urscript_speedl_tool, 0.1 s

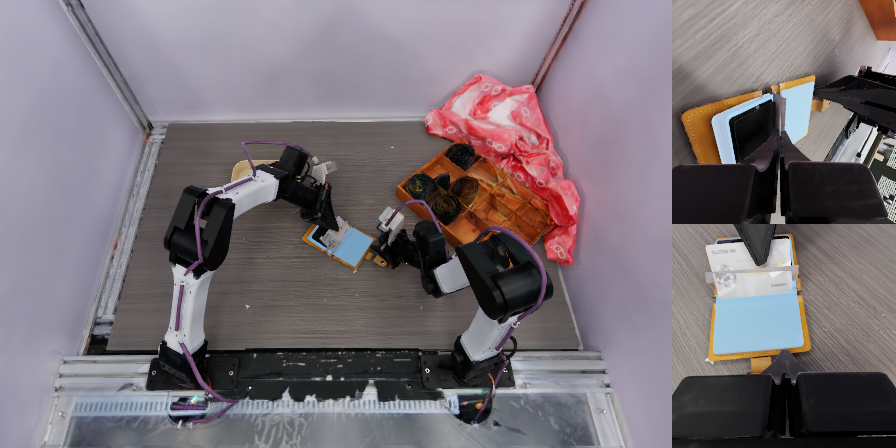R 83 948 466, -74 39 55, 59 -1 80, 0. L -19 927 517, 77 64 -4, 59 -73 -36, 1. Camera 966, -1 87 49, 100 2 0

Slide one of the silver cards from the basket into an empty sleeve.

speedl(in_tool([0.000, 0.000, 0.000, 0.00, 0.00, 0.00]), a=5) # right
rq_move(255) # right
speedl(in_tool([-0.006, -0.002, 0.014, 0.00, 0.00, 0.00]), a=5) # left
rq_move(255) # left
